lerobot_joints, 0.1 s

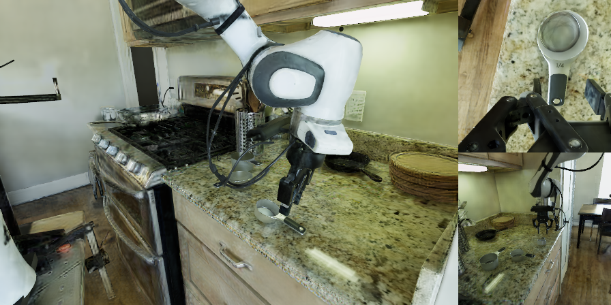R joints -11 26 -6 -113 15 130 39, 563 -129 61, -8 19 -98, 91 41 0, 52. Camera 218 -497 365, 44 83 -34, 88 -48 -3
{"j1.pos": -10.6, "j2.pos": 25.5, "j3.pos": -5.7, "j4.pos": -113.0, "j5.pos": 15.3, "j6.pos": 130.4, "j7.pos": 38.9, "grip.pos": 59}

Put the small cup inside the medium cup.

{"j1.pos": -10.7, "j2.pos": 30.2, "j3.pos": -5.2, "j4.pos": -112.0, "j5.pos": 16.4, "j6.pos": 133.8, "j7.pos": 37.7, "grip.pos": 59}
